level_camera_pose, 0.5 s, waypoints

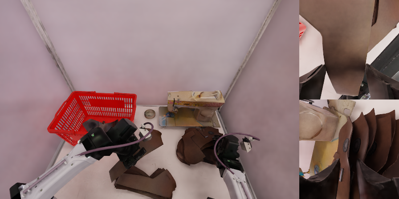R 384 717 400, 45 46 76, 33 71 -63, 25. L -79 618 263, 42 86 28, 57 -1 -82, 62. Camera 878, 0 71 71, 100 0 0
R596679350545546576533571437025 L480654316542586528557499418062

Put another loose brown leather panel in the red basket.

R598681355546546576533571438026 L467640334546580538587466465047
